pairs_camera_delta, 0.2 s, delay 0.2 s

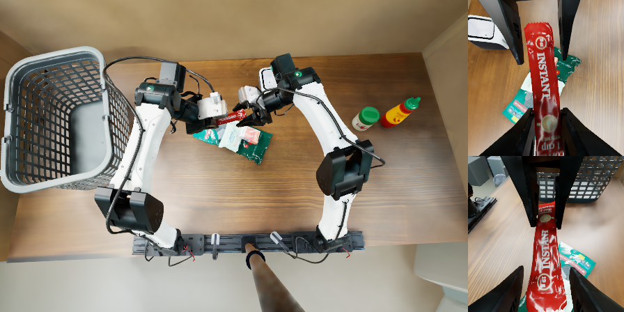R 15 -123 755, -84 32 43, -22 -94 26, 51. L -62 -107 744, 59 10 80, 12 97 -22, 25. Camera 905, -2 -29 -96

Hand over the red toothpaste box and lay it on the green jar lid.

R: rotation rx=-0.2 ry=-0.2 rz=+0.1 grip=-9 | L: position x=+0 y=+0 z=+0 rotation rx=+0.0 ry=+0.0 rz=+0.0 grip=-1
